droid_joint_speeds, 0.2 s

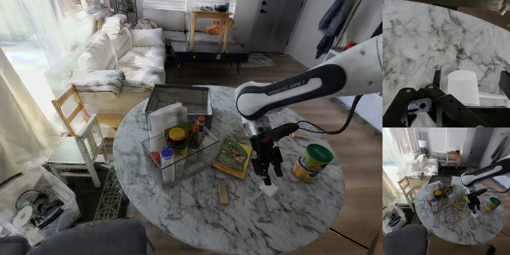R joints -10 42 7 -90 1 87 -6, 481 -15 71, -72 14 -68, 5 99 15, 76. Camera 396 480 596, 56 -53 -63, -64 -77 7

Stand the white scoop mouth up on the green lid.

[0.00, 0.00, 0.00, 0.00, 0.00, 0.00, 0.00, 0.15]
